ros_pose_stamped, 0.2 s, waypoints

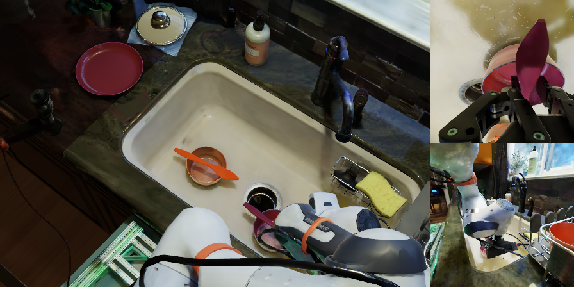R 342 -40 -152, -4 45 -89, -100 3 5, 28. Camera -112 -182 1098, 38 32 -87, 65 -76 0
pose: {position: {x: 0.3422, y: -0.0395, z: -0.1524}, orientation: {x: -0.674, y: 0.701, z: 0.179, w: 0.146}}
gripper: {position: 0.0275}

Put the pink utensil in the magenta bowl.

pose: {position: {x: 0.3411, y: -0.0383, z: -0.1515}, orientation: {x: -0.674, y: 0.702, z: 0.181, w: 0.146}}
gripper: {position: 0.0002}
